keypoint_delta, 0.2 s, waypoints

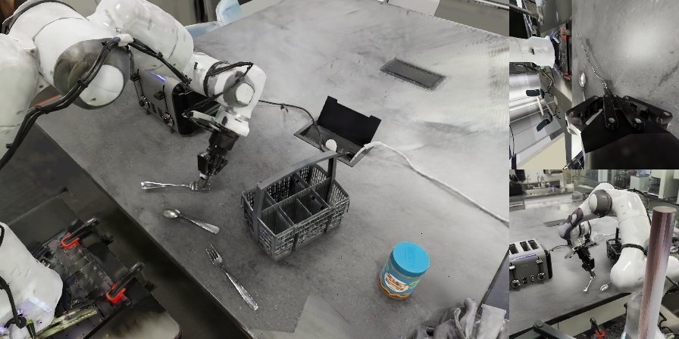R -148 738 671, -44 71 -55, 41 70 59, 3. Camera 765, 0 72 70, 100 0 0

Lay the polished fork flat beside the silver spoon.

R507505504486485491502514516
